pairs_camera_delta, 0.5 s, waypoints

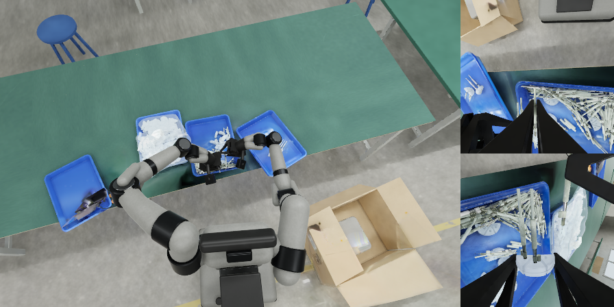R -28 -3 1262, -76 32 57, -65 -24 -72, 39. L -53 67 1209, 41 41 82, -91 25 33, 3. Camera 1284, -1 -39 -92

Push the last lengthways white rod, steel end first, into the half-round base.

R: position x=+0 y=+0 z=+0 rotation rx=-0.1 ry=-0.1 rz=+0.1 grip=-39 | L: position x=+17 y=-2 z=+6 rotation rx=+2.2 ry=+1.2 rz=-1.1 grip=-3
